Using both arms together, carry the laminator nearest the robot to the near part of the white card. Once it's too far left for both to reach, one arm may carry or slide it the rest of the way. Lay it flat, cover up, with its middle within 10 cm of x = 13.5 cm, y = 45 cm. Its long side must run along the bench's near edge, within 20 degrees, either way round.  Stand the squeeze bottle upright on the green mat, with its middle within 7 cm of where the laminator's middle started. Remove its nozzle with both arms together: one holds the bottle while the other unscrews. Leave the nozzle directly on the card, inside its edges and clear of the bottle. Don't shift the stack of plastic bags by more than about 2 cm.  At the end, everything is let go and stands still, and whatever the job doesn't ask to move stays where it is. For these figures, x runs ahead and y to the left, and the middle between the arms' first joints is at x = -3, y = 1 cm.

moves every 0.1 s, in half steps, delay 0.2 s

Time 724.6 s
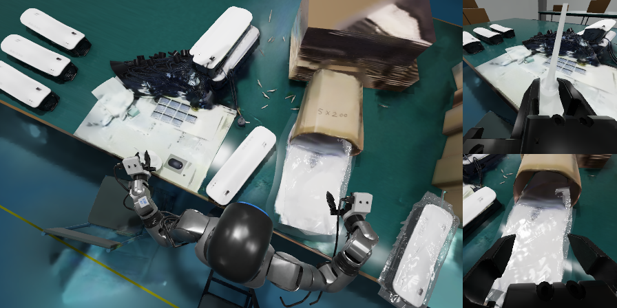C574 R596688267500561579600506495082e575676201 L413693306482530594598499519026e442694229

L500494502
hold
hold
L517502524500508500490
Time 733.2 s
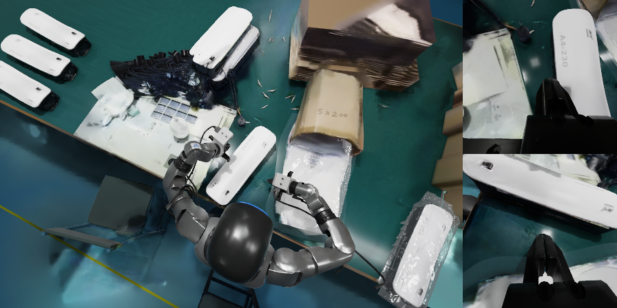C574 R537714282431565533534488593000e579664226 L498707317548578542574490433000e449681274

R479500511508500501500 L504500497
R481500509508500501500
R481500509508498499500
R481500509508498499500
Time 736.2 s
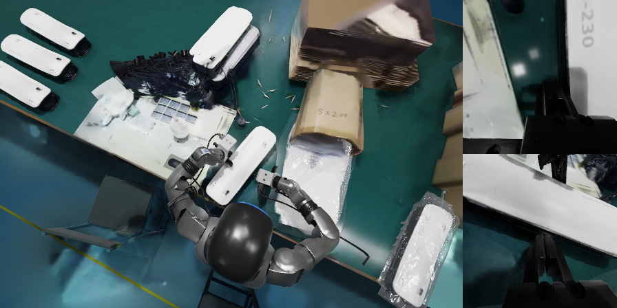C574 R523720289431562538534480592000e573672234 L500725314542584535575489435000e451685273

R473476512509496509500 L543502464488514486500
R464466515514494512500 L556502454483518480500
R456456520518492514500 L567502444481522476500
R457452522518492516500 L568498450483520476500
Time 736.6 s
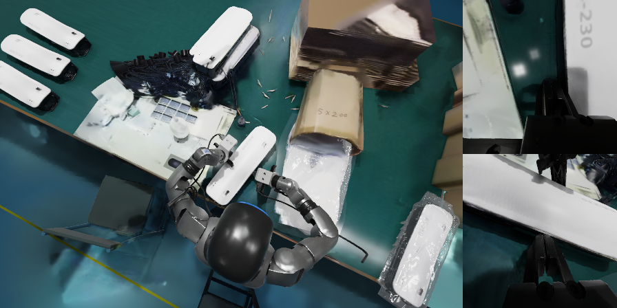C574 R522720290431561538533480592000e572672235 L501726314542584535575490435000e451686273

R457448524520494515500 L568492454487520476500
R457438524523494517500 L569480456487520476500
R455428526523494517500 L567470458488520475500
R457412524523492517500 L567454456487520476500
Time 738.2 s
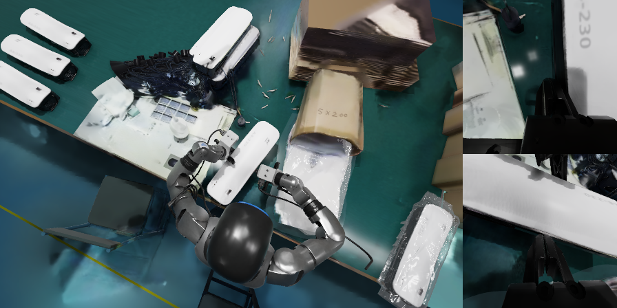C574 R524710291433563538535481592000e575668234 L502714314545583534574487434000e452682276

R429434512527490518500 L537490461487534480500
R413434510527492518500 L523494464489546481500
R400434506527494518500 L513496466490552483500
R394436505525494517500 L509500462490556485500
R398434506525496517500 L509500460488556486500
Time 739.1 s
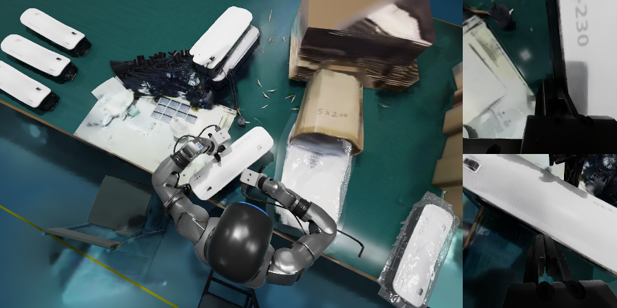C574 R508710287434564540536480591000e570671239 L493715315553583517548487413000e444671276

R419442529526514513500 L498504456486556488500
R426442536528518512500 L494504456484556490500
R433446542528524510500 L488504457485554492500
R438448547526528511500e435526523 L480504460487552494500
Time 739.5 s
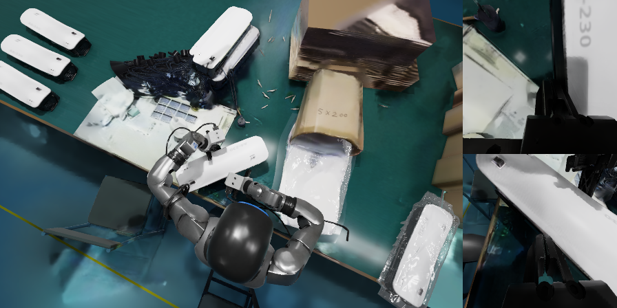C574 R494711283435565540537482591000e562675245 L488715315556583504526487404000e442668275

R442454548523530509500e430526520 L476504461487552496500
R449462552523532507500 L475502463488550498500
R459472554523532503500 L473506463488548498500
R467484553518532501500 L471510464488544500500
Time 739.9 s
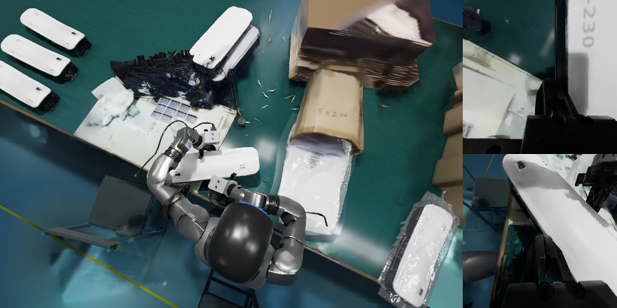C574 R480709281435563543541481589000e550680249 L483715313554583490502487401000e442667275

R479494553518530500500 L473516463488540500500
R489500554518530500500 L473522465486534504500
R501506554520526497500 L477528469486526504500
R510506555522526499500 L478530471487520506500
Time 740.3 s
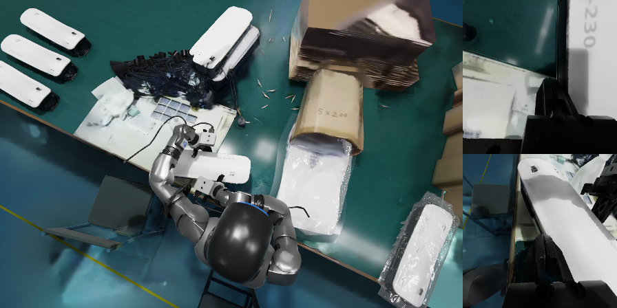C574 R469710281437563546545482587000e539683250 L478716312552583480482488402000e444668276

R518506554522522499500 L482532470487516506500
R522506554522522499500 L484534470487512506500
R524496553522520499500 L486526472487510506500
R524492553522520499500 L486526470485508506500e505500503
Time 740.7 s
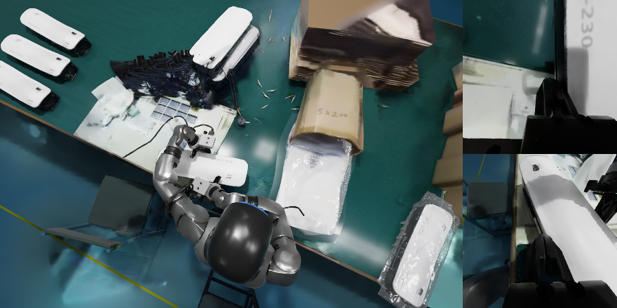C574 R466715281439564547547482586000e535684249 L477720312551583477475488404000e446671277

R523490551522518501500 L485528468485508506500e505500503
R523492551522518501500 L487530465483506506500
R523488549522518501500 L485524464483508506500
R525494547520516497500 L485526462481508507500
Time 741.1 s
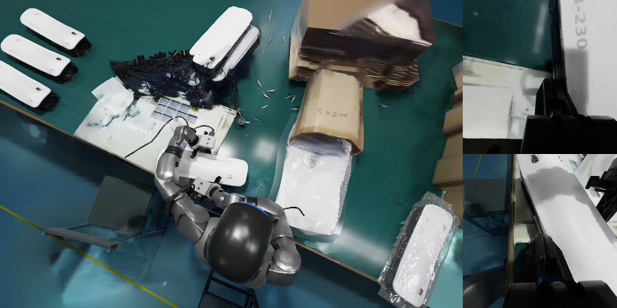C574 R467717281440564548548481586000e535685248 L477723312551583478475490404000e447671278

R528500545518516496500 L486528459481510507500
R530504544517516494500 L486530458479510507500
R532504542515516494500 L485528454479510509500
R532502542515518494500 L485524454479510509500
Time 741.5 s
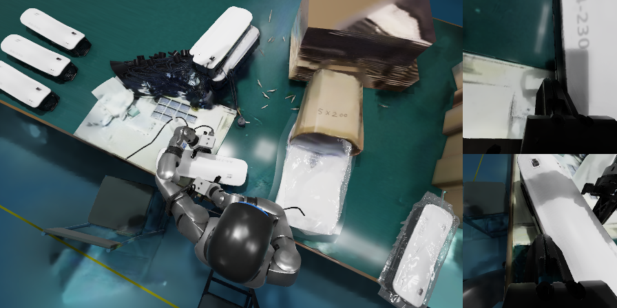C574 R466718282438562549548480585000e535685248 L477724313552583479476491403000e447671278

R532502540513518492500 L485522454479512509500
R534502540513518492500 L485520454477512509500
R534502540515516492500 L485522454477512507500
R534502540513516492500 L485522452477512507500
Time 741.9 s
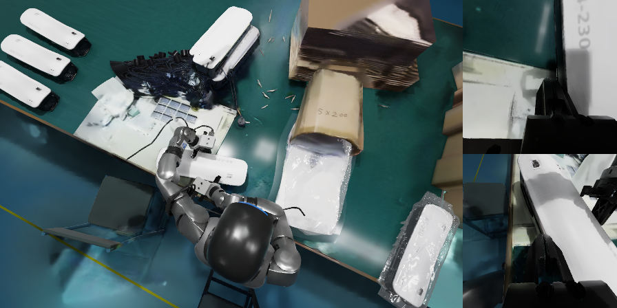C574 R466718282438561549549480585000e535685248 L477724313552583480477491403000e447672278

R534502540513516492500 L485522454479510509500
R534502540513516492500 L485522454479510509500
R534502540513516492500 L485520454479510509500
R534502540513516492500 L485520454477512507500
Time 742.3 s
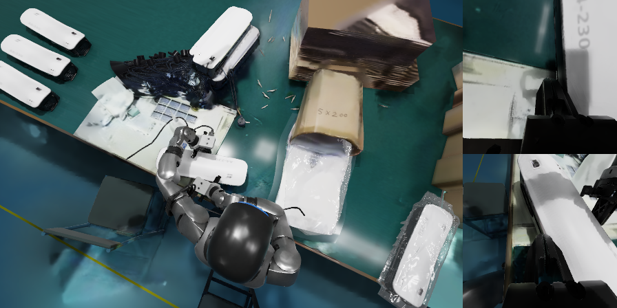C574 R466718282438561549549480585000e535685248 L477724313552583480476491403000e448672278

R534502540515516492500 L485520454477512507500
R523506523509510493500 L489516465483508506500
R513508508505504493500 L493510479491504505500
R505510493501500496500 L497506492494502503500
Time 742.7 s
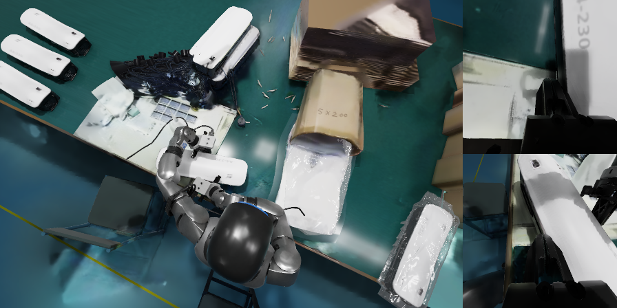C574 R466718282438561549549480585000e535685248 L477724313552583480476491403000e448672279

R497512478497496496500 L501502504500502500500
R496502474 L499492510
R496490470 L500482516
R504470469495496505500 L500456518
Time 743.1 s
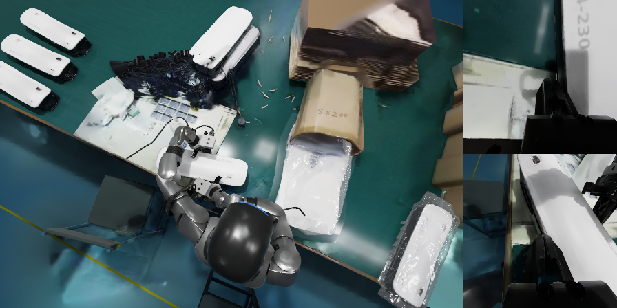C574 R467719282440562550549479585000e536685248 L478724313552583478475490404000e448671279

R517460473493496507500 L498436514
R521460475493494507500 L499432508
R527456474491494507500 L486444514503486492514
R535448475491492509500 L471456520505474481509
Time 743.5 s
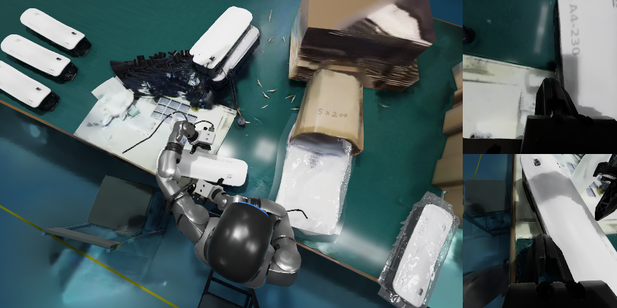C574 R470715279439563548549481585000e539685248 L477716315550584478474490404000e448669280

R546452482491490509514 L457460524508466473512
R552460485491488509507 L455460528510464470506
R556476494493486509508 L450460529512462470513
R557486500493486509500 L448462529514462470510
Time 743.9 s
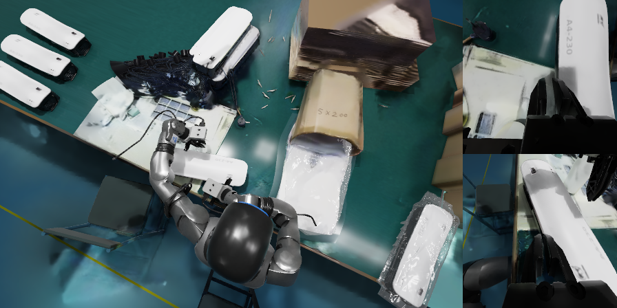C574 R479707277436563544547487587006e547683247 L471709318560579487487494401013e444665277

R555492506495486509511 L443464526516462471515
R558494512497486508508 L443464524517462473511
R558496512499484508511 L442466522517462473515
R558496514499484506508 L444468522517462473510
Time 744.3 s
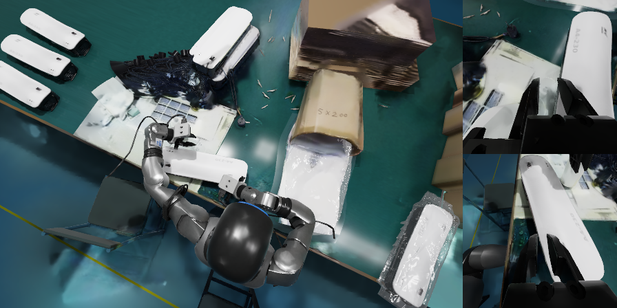C574 R491706279432564536542493590016e560678244 L462704321573568506508500400031e440665274

R560500514499486506511 L444470522517460475514
R561502516497486506508e530488472 L444472522517460477510
R563502517497486506511 L448472521517460477513
R567502519499488504508 L452472521517460477509
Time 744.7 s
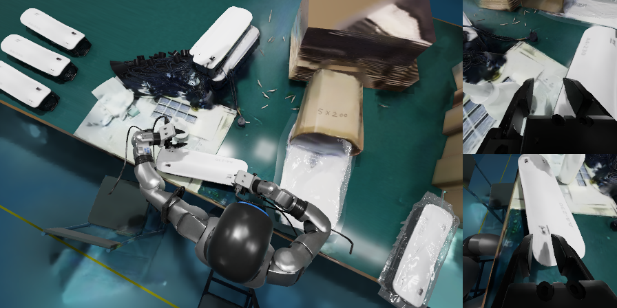C574 R503706281427562530536497593030e569673239 L453701323579556527530504405049e437666270

R569506521499488504512 L456476520515460478511
R567512517497488505509 L463472523517460477508
R554528513499492504506 L465472523517458477510
R544542508 L467472523515458480507
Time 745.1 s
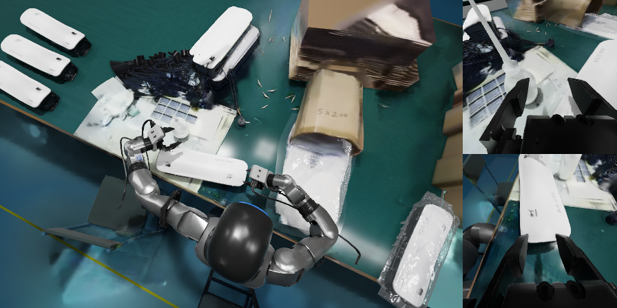C574 R515707285423560523529500596045e572672236 L445699325576543549552505415064e433667265

R523532503 L479474521514472486500
R512532498 L483474521512476486506
R505534495 L478480517511474488506
R505538495 L475488512507474489500
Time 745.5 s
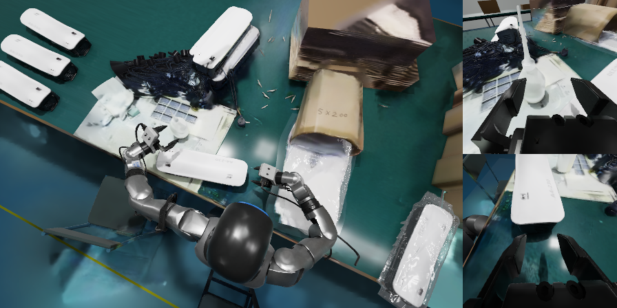C574 R521712287422559522527501596048e572673235 L440696328568531566568504427073e430665260

R504524497 L484486512507482493500
R501520496 L486486512507484495505
R501520494 L483492508505484495505
R501522494 L483492506503484495500
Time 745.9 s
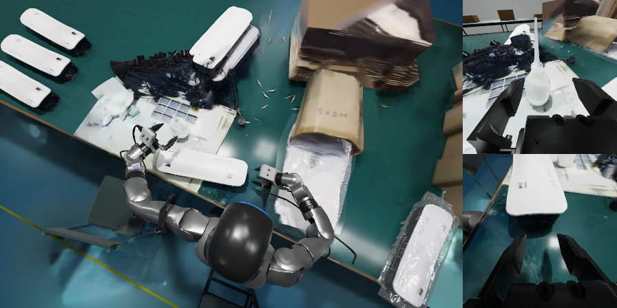C574 R522717287422559522527500596048e571676234 L438694329562525574576502436078e429664258

R501520494 L483490508505486495500
R499520494 L485494506503486495500e494510485
R499520494 L483492508505484495500e494512485
R499518494 L486498504500490500500
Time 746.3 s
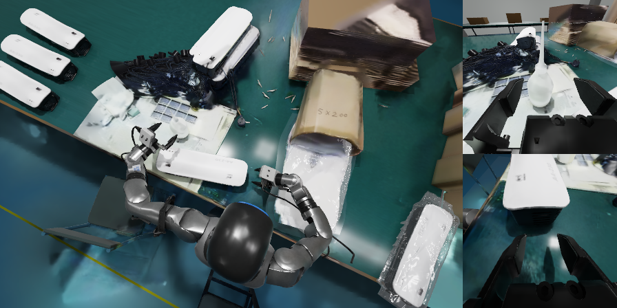C574 R523720287422559522527500596048e570677234 L437693331557520579581500442081e429664257

R499512494 L490498503500494502500
R499506494 L490504499
R497504494 L490504499
R497504494 L490506497
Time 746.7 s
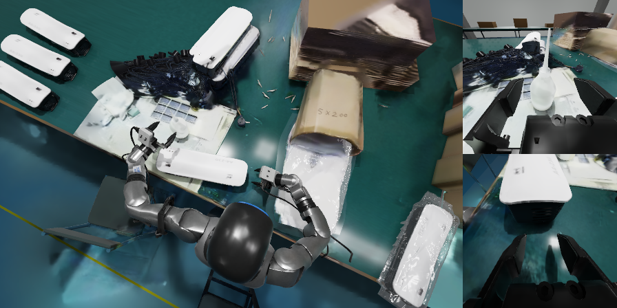C574 R523722287422559522527500596048e569678235 L436692331554517582584498445081e428665255

R497504494 L490506497
R497502496 L490504499
L494502501
L496502501
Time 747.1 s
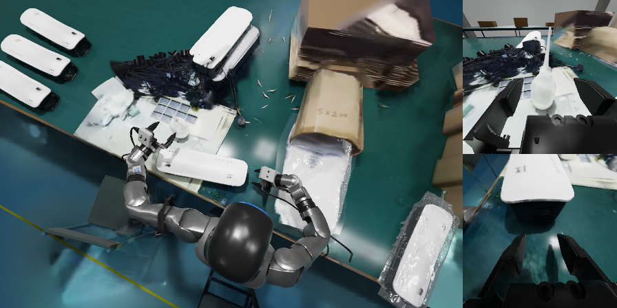C574 R523722286422559521527501596048e569678234 L436692331553518583584499446081e428665255

hold
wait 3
R482500504 L510508517500500500493
R463500509 L523514533500500500493
R461500509 L528522543498500502487
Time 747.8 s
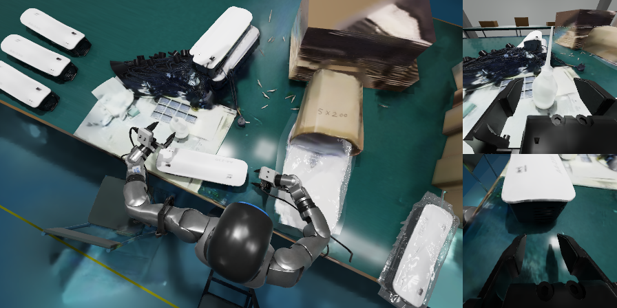C574 R522722286422559521526501597048e569678235 L435692332553518583584499446080e429666256

R473500508 L526532541493500505491
R481500507 L524528539493500505483
R479500507 L521524535493500505487
R479498507 L513518522495500505484
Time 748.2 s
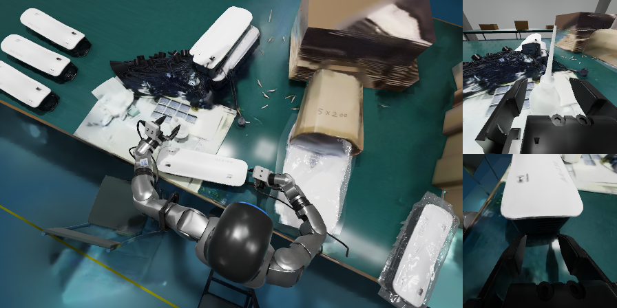C574 R516722287421559520526501597048e567679237 L441693340553516583584499446065e432670261

R477496507 L508514513497500505490
R469492508 L503508506498500502460
R461490507 L503502504498500502460
R444486506 L502500500500502502468
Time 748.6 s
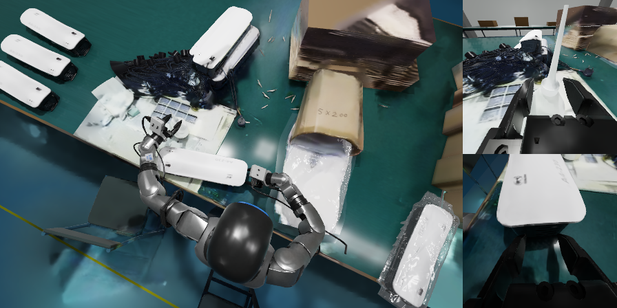C574 R514723288423561521527502596048e566679238 L443696344552518583585499447040e435673265

R436484505503496504500 L504500499500502502475
R422480505503500506500 L502500500500502502475
R414480504503506508500 L504498499500502500475
R407480503505510507500
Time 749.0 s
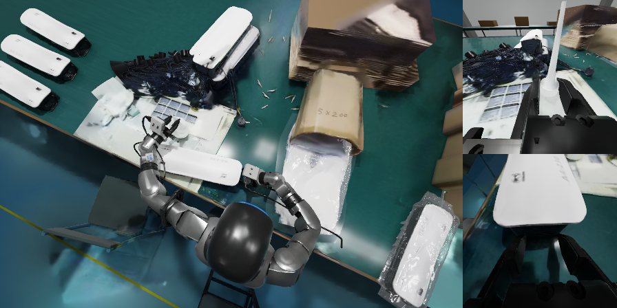C574 R507723288424562520528502596048e562680241 L443696345552518583585499447026e436673266

R406478505505512507500
R406482503503512508500
R407484501503510508500e437524511
R413486502503510508500 L500488500
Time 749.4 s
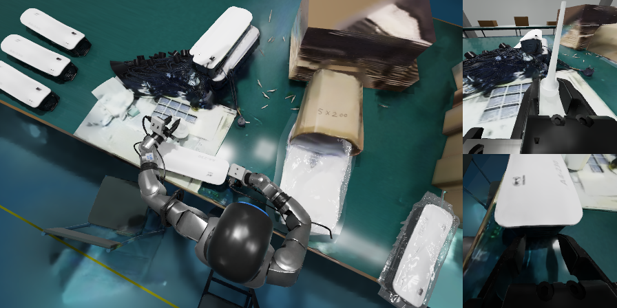C574 R493723289425561526534501594048e555683243 L443696345552519583585499447026e436673266

R426486506505508505500 L500478500
R443488508505508503500 L500472502
R462490505505504503500 L501472506
R464488503505502503500 L501466508508498497490
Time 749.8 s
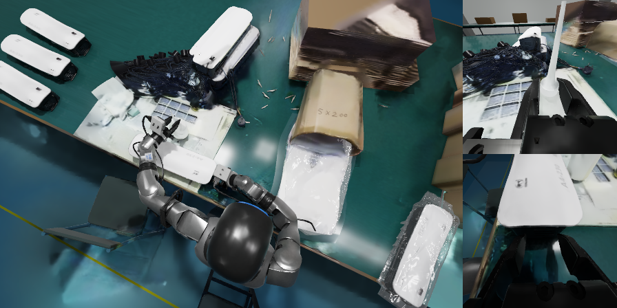C574 R479722289426560531540502592048e546686245 L444696344553522582584499446026e435672265

R464490501505502505500 L499466506508498497490
R460488500505502505500 L499464506508498497490
R464488499505500505500 L499466508507498495490
R465488497 L499468508508498497490
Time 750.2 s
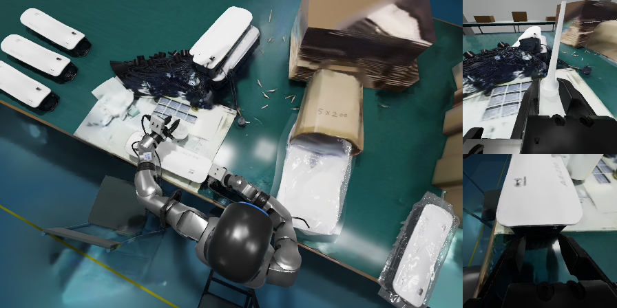C574 R475722290427560534543501590048e541687246 L444695344553523582584499446026e434670264

R467488496503498506500 L499470506506498497490
R465486497503498506500 L499470506506498497490
R465486497503498506500 L499470506507498495490
R471486496505498505500 L499472508507498495490
